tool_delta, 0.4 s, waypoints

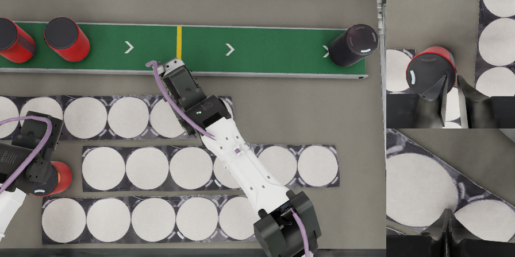R 16 860 127, -18 94 29, 86 1 51, 0. L -327 749 -7, -57 82 2, -2 -4 100, 15. Camera 878, 3 99 10, 100 -3 0

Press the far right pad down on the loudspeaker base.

R491502511500497499500 L500502499499500500499
